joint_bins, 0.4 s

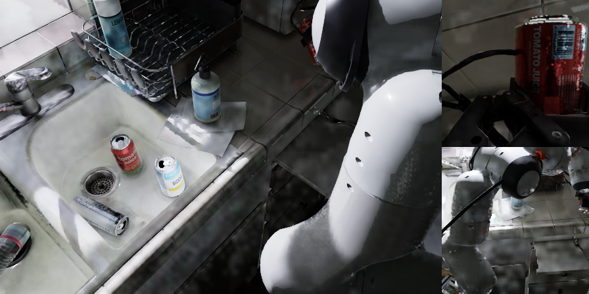R joints -24 13 0 -113 43 141 -75, 648 -214 87, 49 26 -83, -37 93 7, 64. Camera -151 209 711, 62 -12 -78, -22 -97 -3

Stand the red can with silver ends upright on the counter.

105 133 141 125 218 122 38 184
